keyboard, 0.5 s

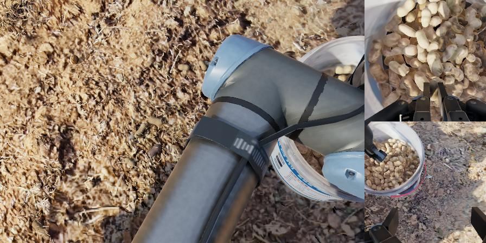R 395 500 6, 1 88 47, 100 -2 0, 88. L 223 721 188, 0 100 1, 83 0 -56, 12. Camera 953, -4 97 26, 100 4 0

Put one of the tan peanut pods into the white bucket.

L> a1 r1 w1 z17
